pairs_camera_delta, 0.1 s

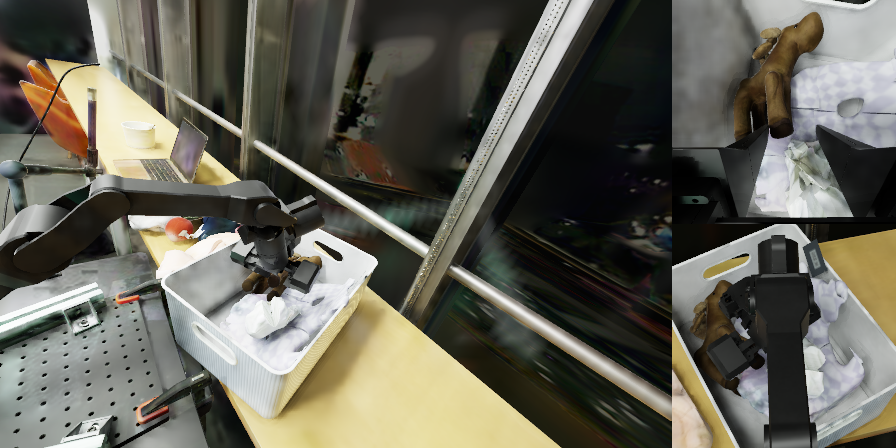R -132 127 619, -5 63 78, 91 35 -22, 55. Camera 545, 22 -85 -48

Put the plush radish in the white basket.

position x=+0 y=+0 z=+0 rotation rx=+0.0 ry=-0.1 rz=+0.1 grip=+1
